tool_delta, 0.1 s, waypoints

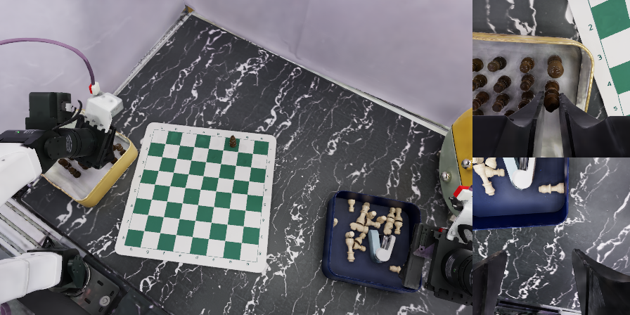R 321 611 45, 8 95 31, 97 0 -26, 69. L -303 711 324, 28 83 48, 87 -1 -49, 15. Camera 768, -1 92 40, 100 1 0

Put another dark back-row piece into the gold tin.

R499499500501500500501 L500498502499502500510
